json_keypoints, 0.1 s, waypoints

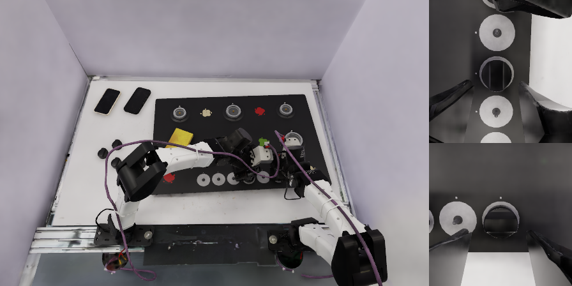R 238 -261 76, 60 5 -80, 8 -100 0, 63. L 233 -136 86, 4 -70 -71, -99 -10 4, 51. Camera -166 5 992, 50 -1 -87, 3 -100 2
{"right": {"points": [166.4, -266.7, 171.9, 235.1, -219.4, 76.0, 241.7, -302.4, 76.0]}, "left": {"points": [228.5, -51.7, 171.6, 198.2, -139.5, 87.8, 268.7, -132.7, 85.1]}}

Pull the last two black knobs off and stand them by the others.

{"right": {"points": [170.2, -267.6, 150.4, 241.4, -219.6, 56.8, 248.9, -302.6, 57.0]}, "left": {"points": [226.3, -56.5, 148.3, 198.4, -144.0, 63.2, 269.6, -136.0, 61.8]}}
